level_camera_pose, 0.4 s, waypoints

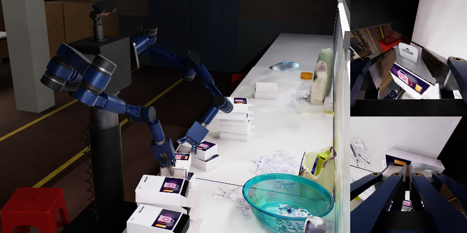R -15 848 1605, 26 93 26, -96 22 17, 0. L 25 856 1791, -59 77 -25, 81 57 -14, 49. Camera 946, 0 34 94, 100 0 0
R496712651526593526404522517000 L506714698441577475581557486049

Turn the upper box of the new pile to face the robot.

R498712650523594526403522507000 L504714696444577469582557495050
